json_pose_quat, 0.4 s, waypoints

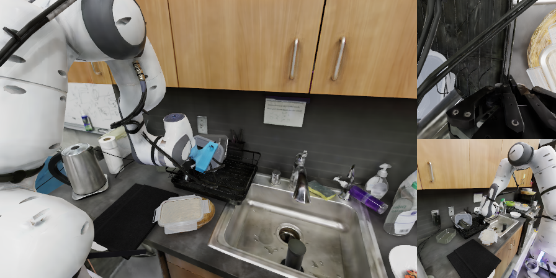R 558 8 247, 28 -2 -96, -96 5 -28, 6. Camera -61 -336 808, 81 36 -46, 38 -93 -6
{"arm": {"position": [0.558, 0.008, 0.247], "rotation": [0.095, -0.683, 0.717, -0.104], "gripper": 0.006}}

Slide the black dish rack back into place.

{"arm": {"position": [0.557, 0.008, 0.251], "rotation": [0.104, -0.678, 0.719, -0.113], "gripper": 0.034}}
